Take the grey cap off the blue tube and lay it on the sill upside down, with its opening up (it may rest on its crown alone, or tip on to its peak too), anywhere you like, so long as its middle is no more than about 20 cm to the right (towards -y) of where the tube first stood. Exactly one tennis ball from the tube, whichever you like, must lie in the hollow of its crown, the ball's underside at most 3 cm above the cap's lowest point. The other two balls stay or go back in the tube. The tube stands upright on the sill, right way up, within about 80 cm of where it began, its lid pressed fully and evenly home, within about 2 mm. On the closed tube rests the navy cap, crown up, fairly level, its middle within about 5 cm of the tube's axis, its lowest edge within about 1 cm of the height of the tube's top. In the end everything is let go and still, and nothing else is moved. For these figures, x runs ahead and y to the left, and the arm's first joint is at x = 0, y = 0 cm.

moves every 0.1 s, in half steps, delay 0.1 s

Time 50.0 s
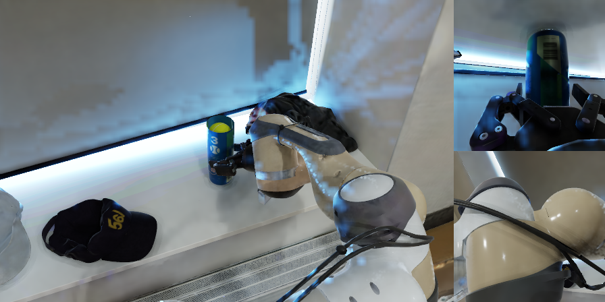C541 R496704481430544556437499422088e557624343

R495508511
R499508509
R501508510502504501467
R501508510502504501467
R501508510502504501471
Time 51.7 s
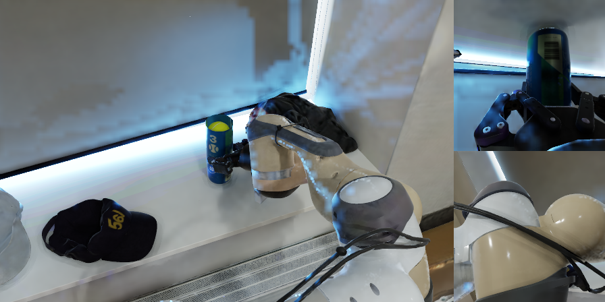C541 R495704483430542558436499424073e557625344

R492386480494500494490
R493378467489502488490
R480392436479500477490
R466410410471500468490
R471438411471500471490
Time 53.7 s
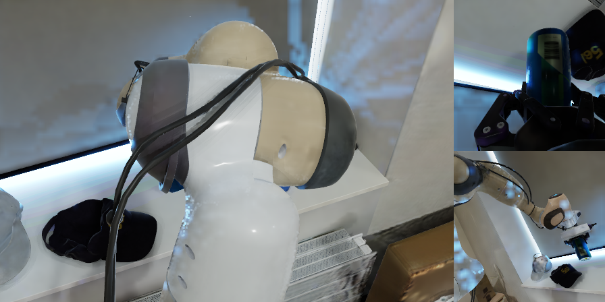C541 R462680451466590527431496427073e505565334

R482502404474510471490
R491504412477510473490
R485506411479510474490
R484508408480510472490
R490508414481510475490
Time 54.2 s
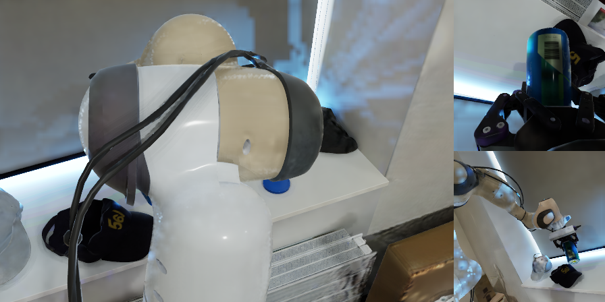C541 R450681439477596516430495429073e496562331

R486510413481510475490
R484510412483510474490
R489510418485510476490
R486514416487512477490
R484516415486512478490
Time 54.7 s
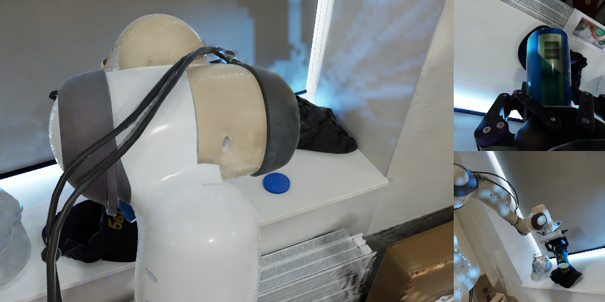C541 R440684429484598509429495430073e491561329

R488516420487512479490
R483516424489512481490
R478514425492514480490
R481512432493514481490
R478516428491512482490
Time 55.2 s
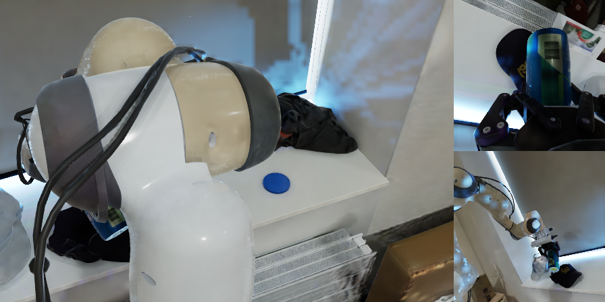C541 R427687418488599505426495432073e487561329

R480522426491512482490
R481524427491512482490
R477528427491512482490
R474532427489512483490
R476532431489512483490
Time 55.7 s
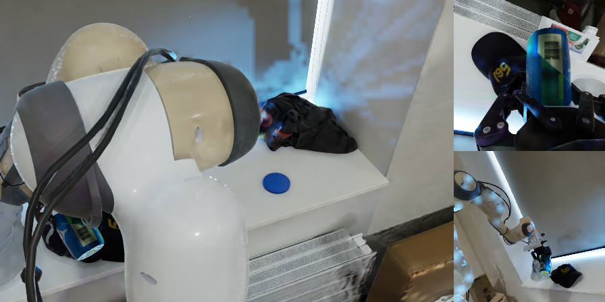C541 R415690407492600502424496435073e483561329

R475532433489512483490
R473532436491512482490
R472528441491512482490
R468526443491512482490
R466526446491512482490
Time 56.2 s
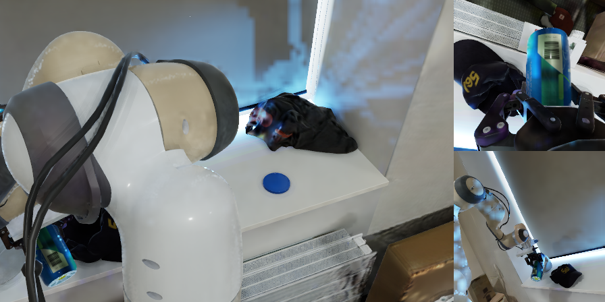C541 R403696394496600498422496437073e479563332

R468524450492512483490
R471522454494510484490
R478518461496508485490
R488514468497506486490
R497510476497504486490
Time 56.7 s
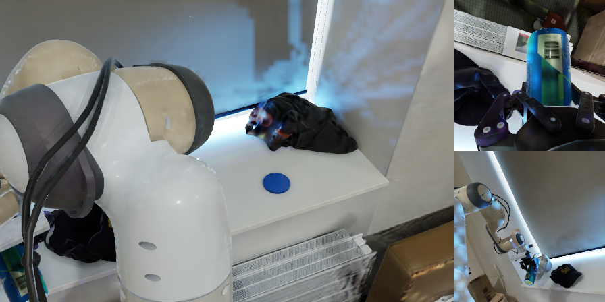C541 R390700384499600494421496439073e474567337

R506506484497504486490
R512504489499506487490
R516504494500506486490
R519502493500506486490
R521502497500506486490
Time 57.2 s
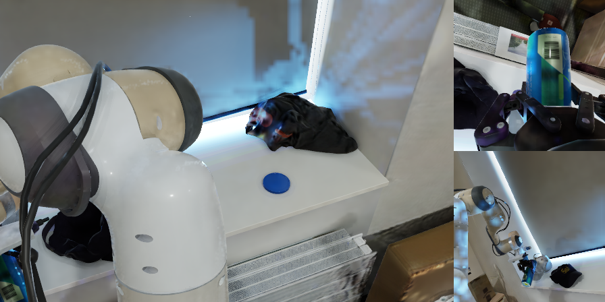C541 R385702379500600493421495439073e471568338

R521500497499506487490
R521500497502506487490
R522500496502504487490
R526500498502504487490
R529498503502506487490
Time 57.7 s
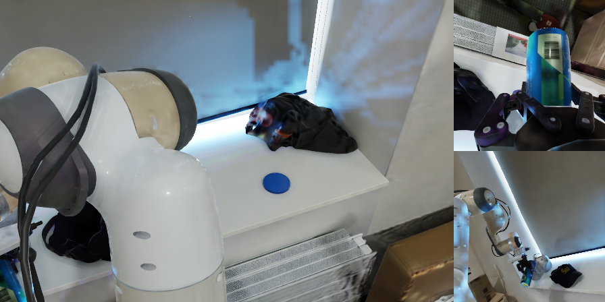C541 R382703377500600493421495438073e470569339

R532496507501506488490
R535496509501506488490
R534496506501506488490
R534496506501506488490
R530496506501504488490
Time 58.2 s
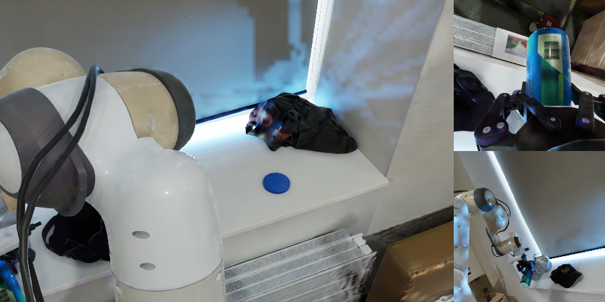C541 R383703377501600492421496439073e470569339

R523494506501504491490
R515494503
R509494501
R507494500
R504496501
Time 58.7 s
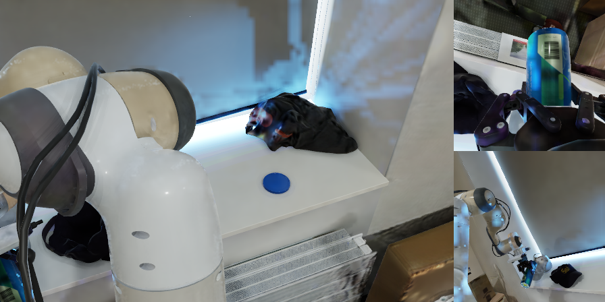C541 R386703378506600492419500441073e470569339

R504496501
R504498498
R502500497
R502502497
R503502495
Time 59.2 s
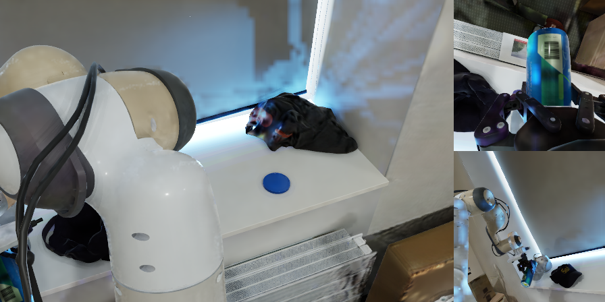C541 R386702379506600493419500441073e470569339

R502502497
hold
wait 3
R490510522488500492490
R482520545477500484490
R464530565470500480490
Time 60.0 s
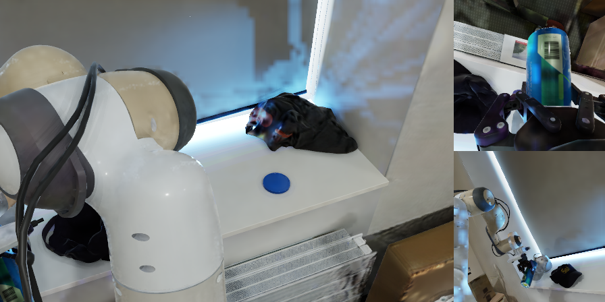C541 R388702379509599492419502441073e469570340

R440544575466500482490
R427556567466500487490
R425562555468500491490
R433556542469500489490
R445544535470498487490
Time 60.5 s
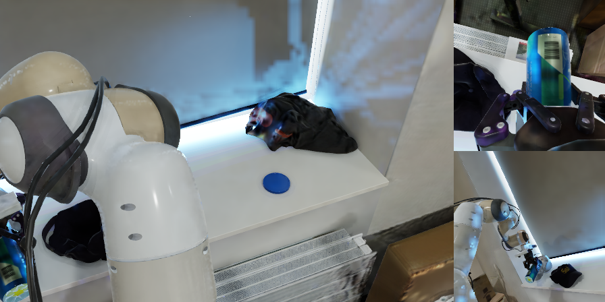C541 R383704390518596477419502442073e463583352

R453530524473498487490
R457522517473498487490
R462520506475498491490
R467520499478498493490
R472522496482498495490
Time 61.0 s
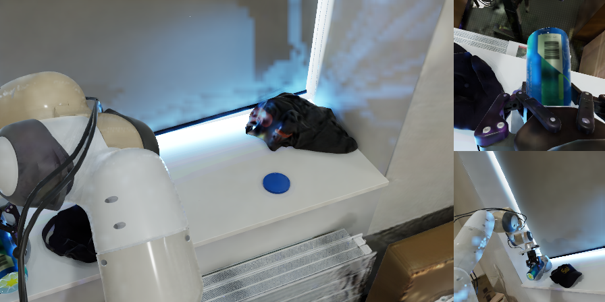C541 R378705394526590466419502441073e454597358

R479522496482500495490
R483520496482500495490
R486520496482500495490
R486520496482500495490
R487520494483498493490
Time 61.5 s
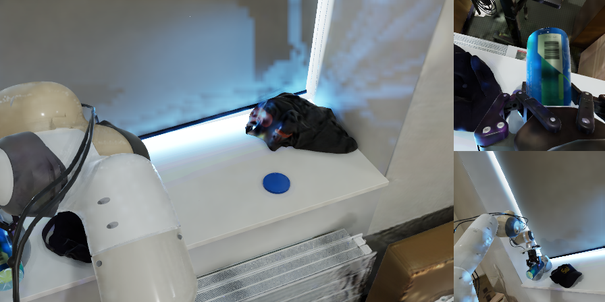C541 R377705395529587461419501441073e451603359

R484520492484498494490
R481522492484498494490
R480526494488498497490
R483530496492500497490
R488532497494500498490
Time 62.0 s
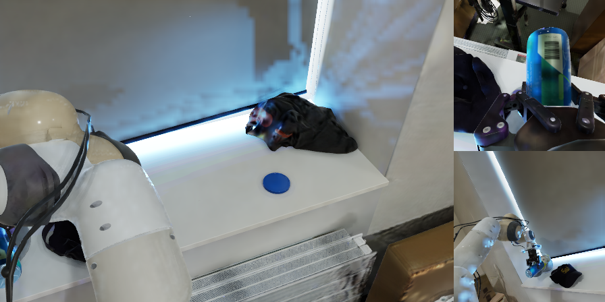C541 R376703395533584457419501441073e447608359

R491532496494500498490
R493530496494500498490
R494532494494500498490
R478542486504498508490
R463548480517496518490
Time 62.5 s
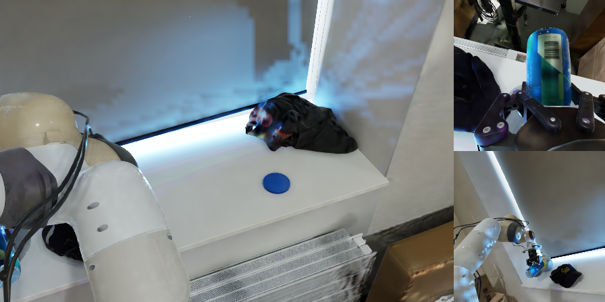C541 R375704395533584457419501441073e447609359

R468544483526498527490
R491528484533498527490
R519506486537500524490
R539492485538500523490
R557474466538502523490
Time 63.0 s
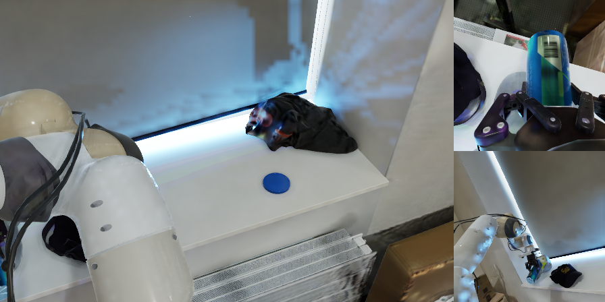C541 R367713393519593469420496440073e450601357

R567462446536502522490
R581442429539500521490
R590426423544498524490
R606406424548500522490
R622392425549504521490
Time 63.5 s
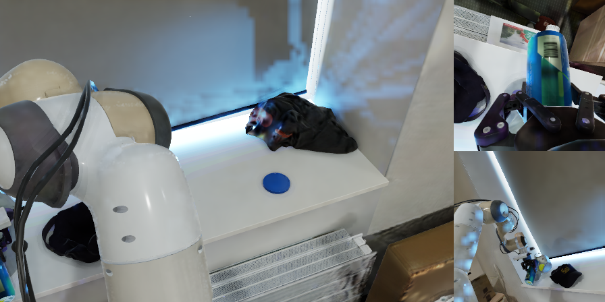C541 R372706387502599488421494440073e462580348

R608416442537504513490
R587446460526506505490
R562476476516504501490
R534492484509504504490
R519500489504504505490
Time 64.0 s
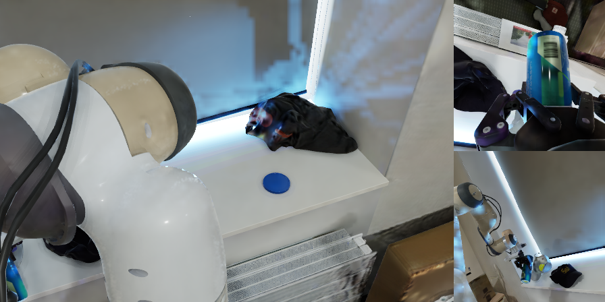C541 R384694379497600505420500439073e471563327

R513500492504504505490
R509498494
R505494496
R502494497
R498494499
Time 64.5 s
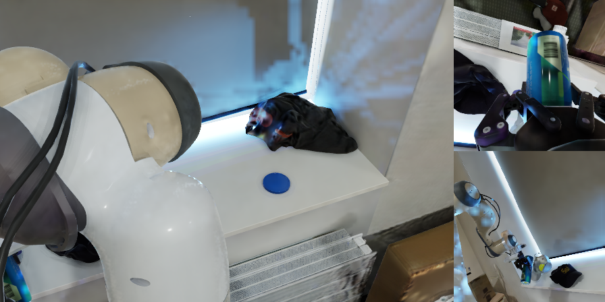C541 R386694378495600507419499441073e472561325

hold
hold
hold
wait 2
R522496517500492500490
R547490534504484501490
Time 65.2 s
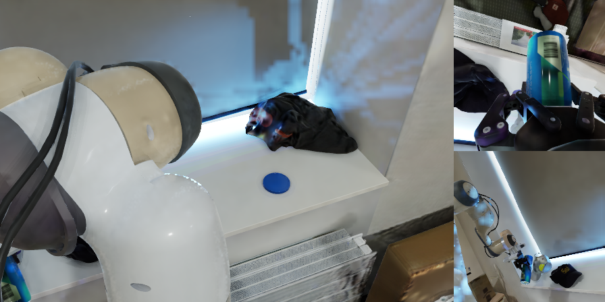C541 R386693378494600508419500441073e473561324

R545490533504484501490
R558488539503488499490
R564486541503490499490
R572482548501490498490
R575478557503490499490
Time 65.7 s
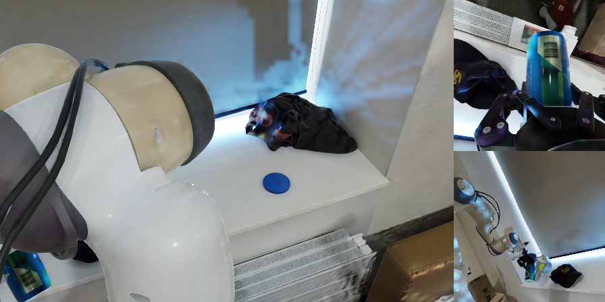C541 R395692386494600508422500437073e475560322

R572472565504492501490
R568470567506492502490
R548476547504492501490
R552480544504492501490
R557482545502492501490
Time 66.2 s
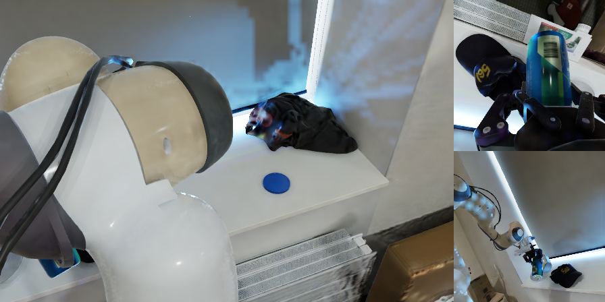C541 R408688398492599510424500435073e479558319

R565482553502492501490
R575480560502492501490
R576480563502492501490
R573478560502490501490
R570478561502490501490
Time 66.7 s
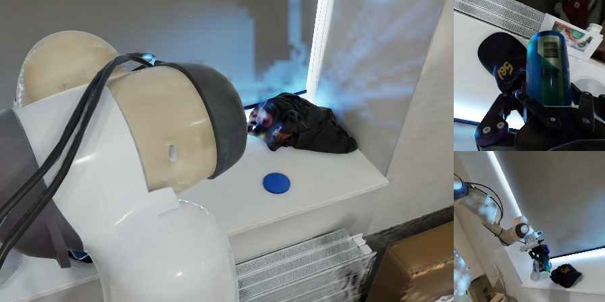C541 R420685407491599511425500434073e480557318

R568476564502490501490
R565474565502490501490
R564474567502490501490
R563476568502490504490
R561478567502490504490
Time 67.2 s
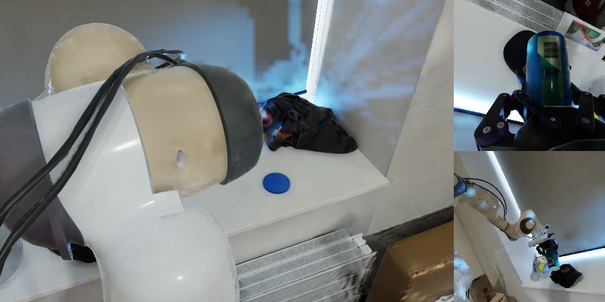C541 R433682419489598514427502432073e483557319

R563482568504490505490
R563488571504490505490
R557492567504490508490
R556498571506490509490
R555502575507488512490
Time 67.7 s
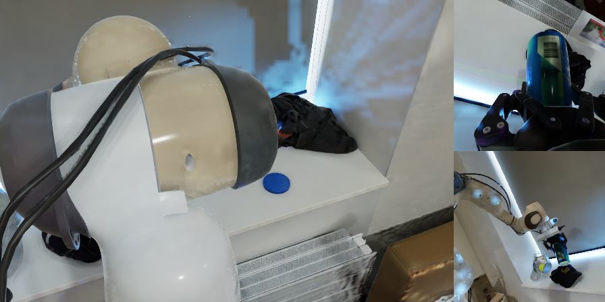C541 R447677430486597518429503430073e486557320

R548504573508488510490
R550508577510488514490
R550510579513488516490
R544512570513490513490
R549516574513490516490
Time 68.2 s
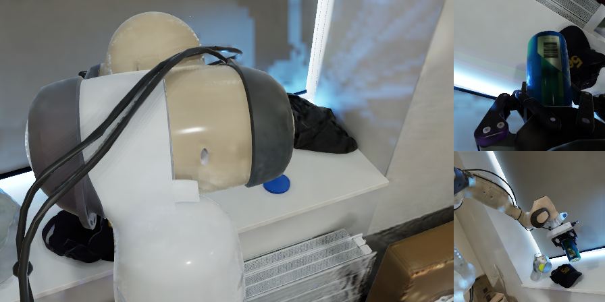C541 R458677441479595524431503427073e490559324

R550518579515488517490
R540518570513490516490
R543522577517490521490
R540526580519490525490
R528524569517490521490
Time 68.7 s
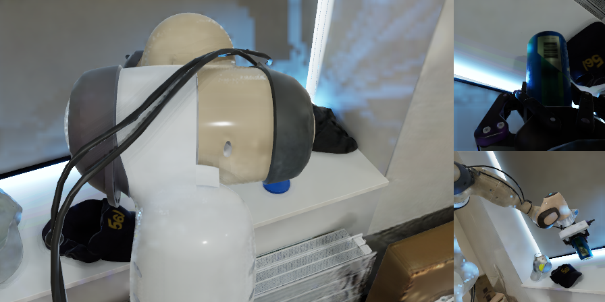C541 R470678451468589532433503426073e497562331

R532528574520490528490
R533532580523490534490
R539532589528492541490
R550532598530494544490
R537526582524494536490
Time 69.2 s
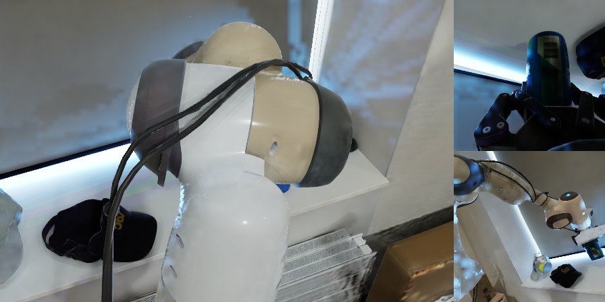C541 R479683461452577542435501424073e509568339

R534522585526494537490
R530516588528494541490
R518508574526494534490
R531514576528494533490
R540520577530494534490
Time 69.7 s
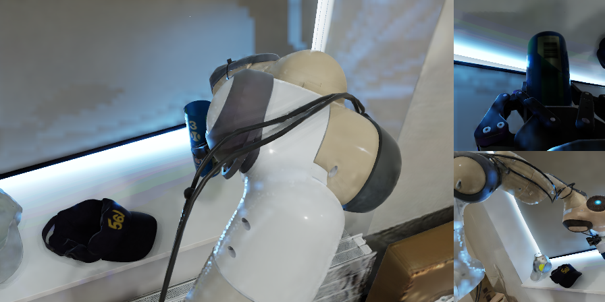C541 R488686472440562551435500424073e526580345

R540520573529494532490
R540542565526496527490
R539562557522498522490
R520554542516498516490
R505562532511498512490
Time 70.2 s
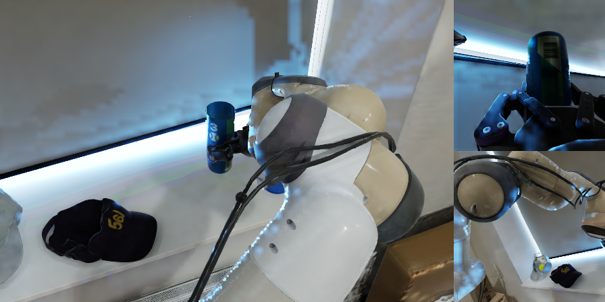C541 R496692479434549557435501424073e537592348

R494570523509498508490
R489564517507496507490
R487558516506496506490
R488548514505496503490
R490540515503496502490
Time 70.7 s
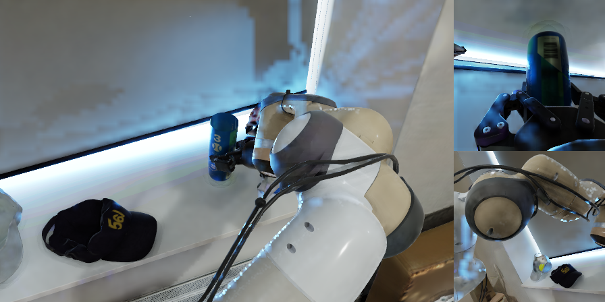C541 R497702480432544559435500424073e541601351

R488530514
R488524514502496504490
R488520511
R491520511
R491520511502496504515
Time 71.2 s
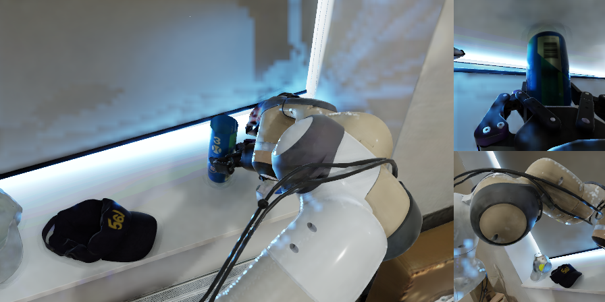C541 R496703481432544559435500424073e542604352

R489520509502496504515
R489518509501496503515
R491520506502496501507
R494516506
R498510503
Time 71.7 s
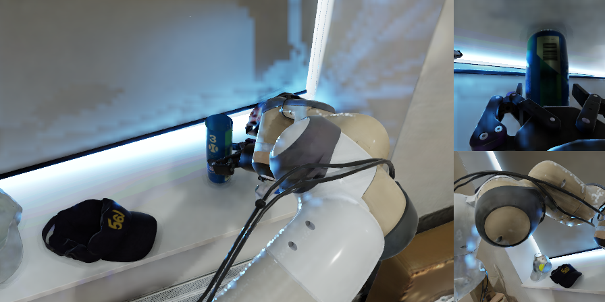C541 R495704482431543558436499424088e541605353

hold
hold
R502498497
R501498496
R501498496
